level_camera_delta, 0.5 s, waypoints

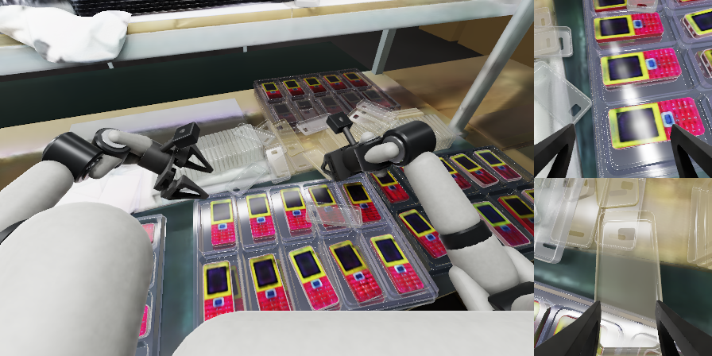R 164 458 488, -31 76 58, 88 -1 48, 43. L -135 418 395, 77 64 2, 2 1 -100, 75. Base. Camera 535, 0 72 70, 100 0 0

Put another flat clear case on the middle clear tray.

R465501448500470502504 L500500500500500500500 B500500500
